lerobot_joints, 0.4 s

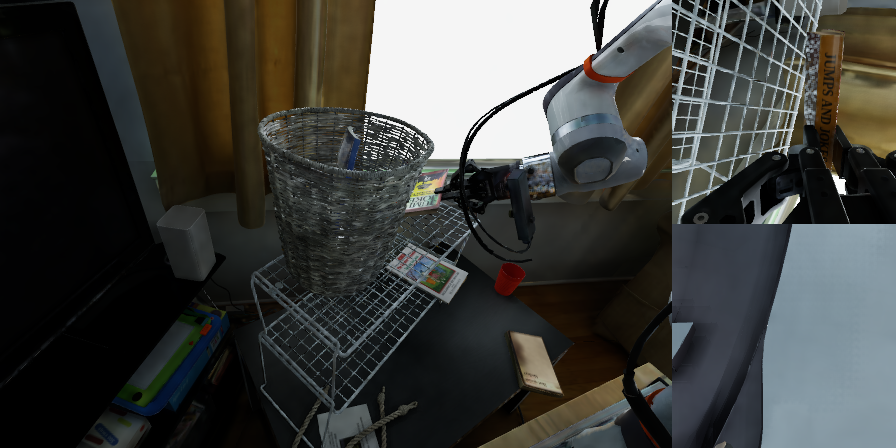R joints -38 7 18 -144 95 128 -59, 530 -18 477, 61 63 -49, 31 38 87, 15. Camera 22 457 869, 73 -31 -61, -35 -94 6
{"j1.pos": -38.0, "j2.pos": 6.8, "j3.pos": 18.3, "j4.pos": -143.9, "j5.pos": 94.6, "j6.pos": 128.3, "j7.pos": -59.4, "grip.pos": 17}

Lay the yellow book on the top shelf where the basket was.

{"j1.pos": -35.9, "j2.pos": 12.7, "j3.pos": 19.2, "j4.pos": -139.9, "j5.pos": 93.7, "j6.pos": 132.6, "j7.pos": -58.0, "grip.pos": 0}
